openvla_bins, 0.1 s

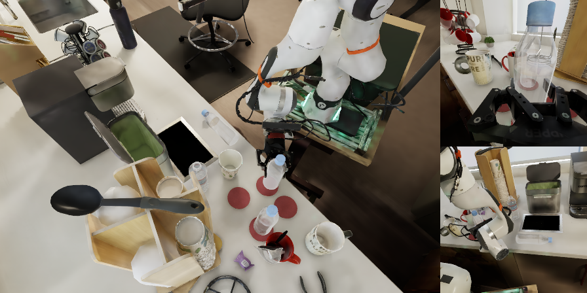R 196 106 877, -8 92 -38, -100 -6 7, 60. Camera 923, 0 -52 -85

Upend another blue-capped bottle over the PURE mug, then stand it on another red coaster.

128 129 130 129 127 128 59
